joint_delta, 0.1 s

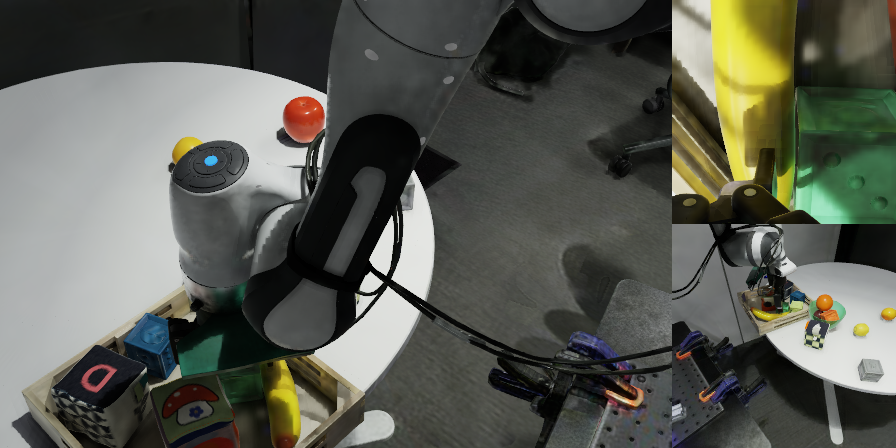R joints 5 35 3 -123 -22 161 75, 564 79 53, 8 -9 -99, 73 68 0, 77. Camera 149 545 830, 38 -64 -66, -86 -51 0

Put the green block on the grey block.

R500498500499500499501497
